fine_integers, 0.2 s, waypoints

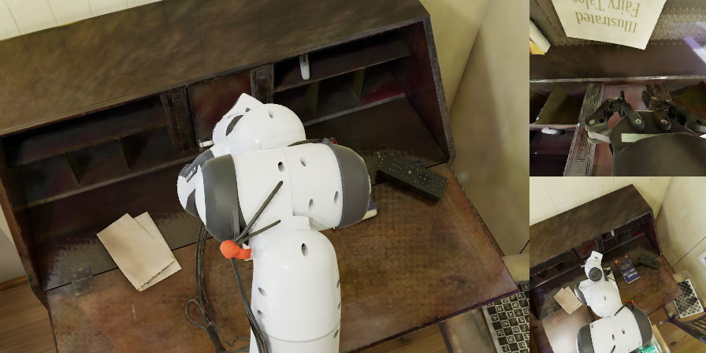R 691 -93 79, 62 -2 -79, 3 100 0, 45. Camera -158 84 1198, 53 -17 -83, -32 -95 -1
69117,-9331,7937,379,24764,-171,4528

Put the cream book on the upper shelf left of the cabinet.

66300,-11311,6545,1045,26276,-277,8001
